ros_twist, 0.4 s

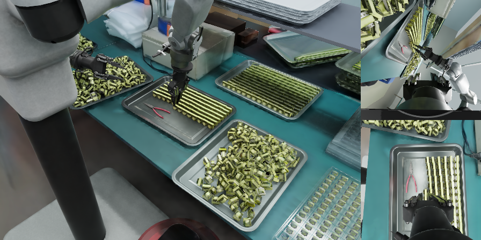R 447 -76 39, -1 14 -99, 100 6 0, 18. L 318 74 166, 31 -95 -6, 45 9 89, 39. Camera -222 -745 764, 55 53 -65, 69 -72 0

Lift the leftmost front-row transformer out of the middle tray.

right_twist: {linear: {x: 0.005, y: 0.003, z: -0.021}, angular: {x: 0.00, y: 0.00, z: 0.03}}
right_gripper: {position: 0.010}
left_twist: {linear: {x: -0.001, y: 0.000, z: -0.001}, angular: {x: 0.00, y: 0.00, z: 0.00}}
left_gripper: {position: 0.038}
